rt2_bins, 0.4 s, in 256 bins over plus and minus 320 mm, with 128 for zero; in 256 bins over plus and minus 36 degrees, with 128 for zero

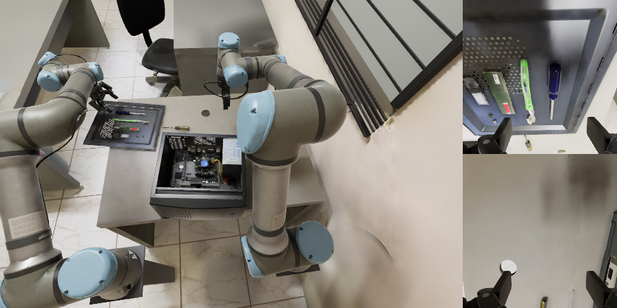R 661 -123 201, 0 0 -100, -100 0 0, 87. L 784 429 86, -10 -57 -82, 98 -17 0, 88. Camera -59 -14 980, 48 -12 -87, -13 -99 6

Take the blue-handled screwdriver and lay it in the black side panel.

0 128 128 128 128 128 128 1 115 135 149 128 128 128 1
